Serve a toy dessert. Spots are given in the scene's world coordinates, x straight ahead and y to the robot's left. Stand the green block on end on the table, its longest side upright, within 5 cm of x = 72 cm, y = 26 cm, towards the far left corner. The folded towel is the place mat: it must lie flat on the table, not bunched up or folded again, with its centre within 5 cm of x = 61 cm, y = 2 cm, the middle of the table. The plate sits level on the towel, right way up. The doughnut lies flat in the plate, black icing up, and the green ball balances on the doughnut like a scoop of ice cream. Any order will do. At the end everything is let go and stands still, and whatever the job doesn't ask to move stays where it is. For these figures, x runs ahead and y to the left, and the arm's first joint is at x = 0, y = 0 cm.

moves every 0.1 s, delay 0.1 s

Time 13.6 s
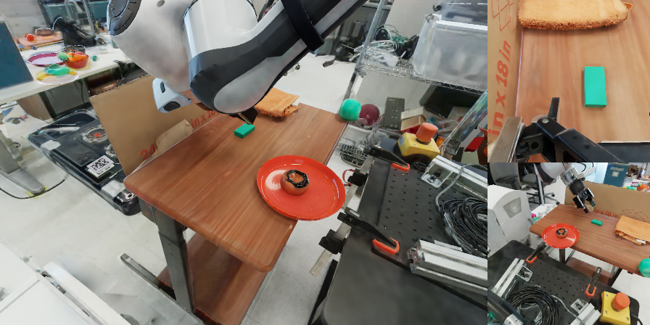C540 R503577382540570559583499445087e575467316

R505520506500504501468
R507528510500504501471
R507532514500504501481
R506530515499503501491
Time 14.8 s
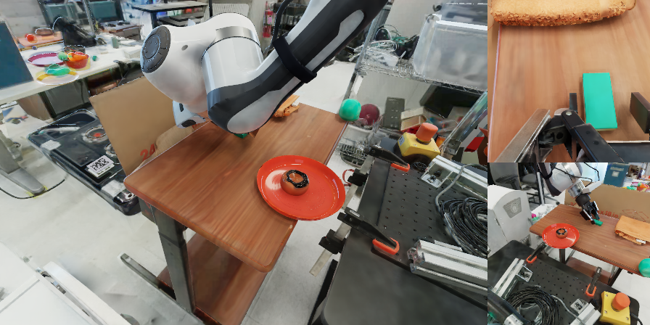C540 R510591390543570557580499440055e574474320

R496502501
R497502501
R498502501
R499502501
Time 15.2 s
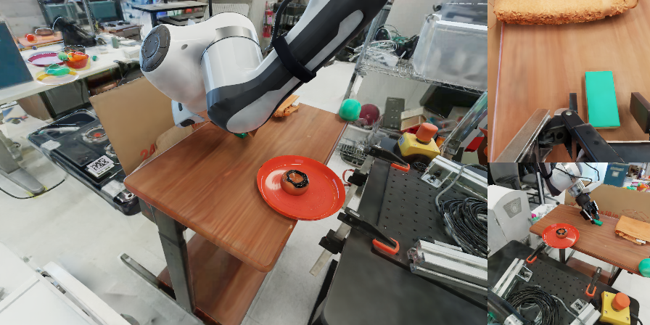C540 R509591390542571557581499441055e574475320

hold
hold
hold
hold
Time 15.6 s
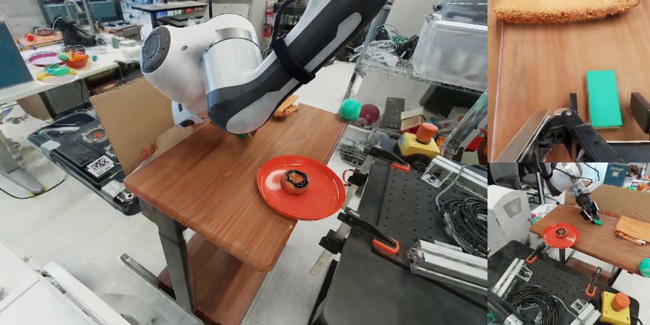C540 R509592390542571557581500441055e574475321

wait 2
R500500499500500500460
R500500499500500500460
R500499499500500500460
R500499499500500500460
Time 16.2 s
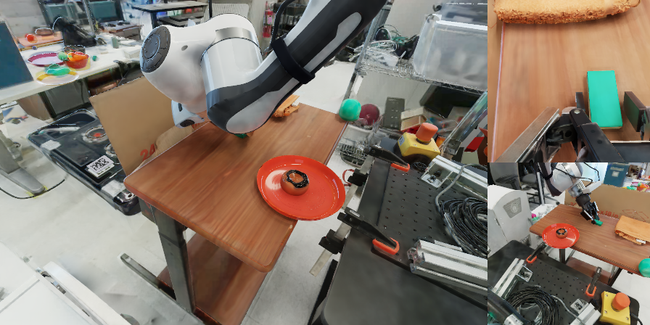C540 R509591390542571557581500441038e574475321

R500499499500500500466
R500499499500500500471
R500488499500500500471
R500478499500500500471
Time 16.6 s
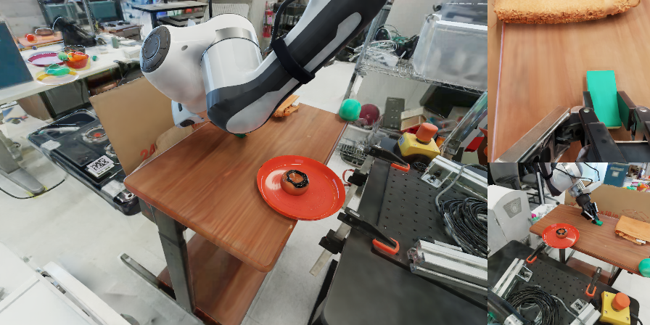C540 R509591390542571557581500441029e574475321

R496464494498501505490
R493452488496502510490
R485458475490505520490
R481469463484507529490
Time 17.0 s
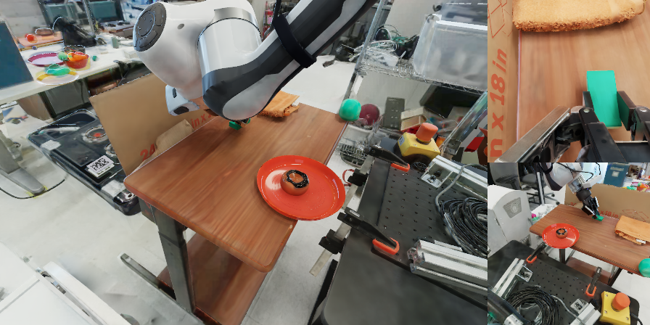C540 R504584390537573557580505441029e576470321

R480483454480510535490
R482492451477512537490
R483497449475513537490
R482499449474513536490
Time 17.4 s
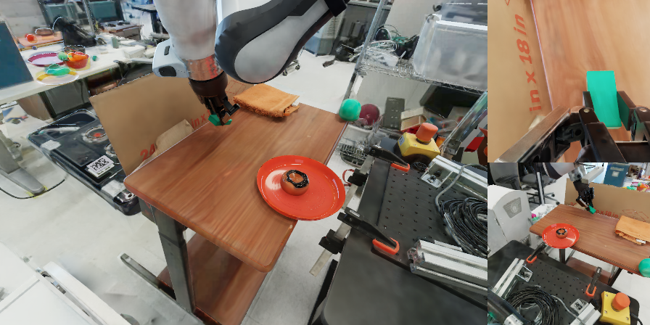C540 R491580380510591541570522432029e582458324

R481498450473513535490
R479498450473514534490
R478497451471514533490
R477497453470513532490
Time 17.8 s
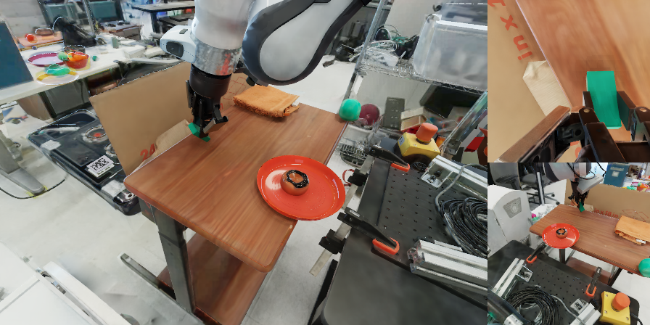C540 R481581367477596516551526418029e588454332

R476498457471512530490
R475501462472510528490
R477503468475507525490
R478504472477506522490
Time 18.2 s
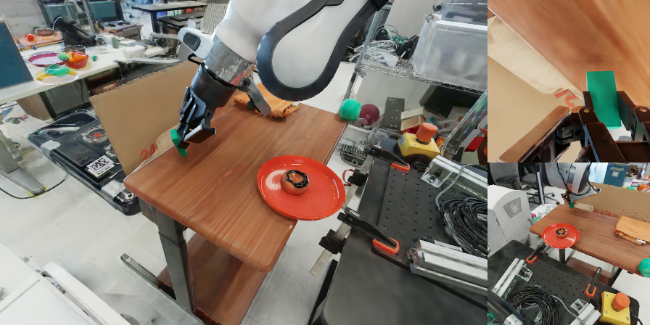C540 R472579353448585494533514407029e594459344

R482504480483504517490
R486504485487503513490
R490503491493501508490
R493501494497500505490
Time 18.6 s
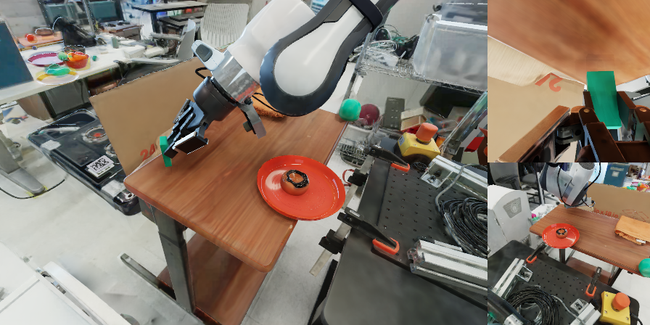C540 R467580347434573483526501403029e598471355

R495500498499499503490
R497500499
hold
hold
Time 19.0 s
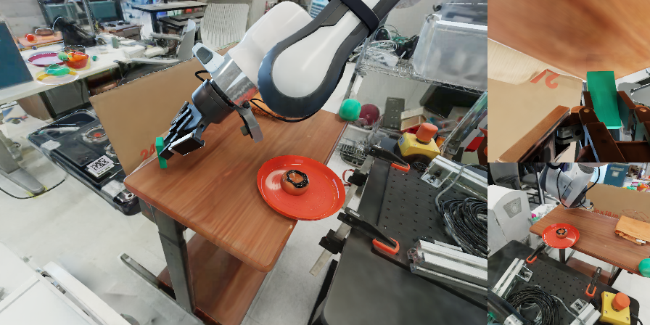C540 R466580346432571482525499403029e598474357

R501502500
R501502499
hold
hold
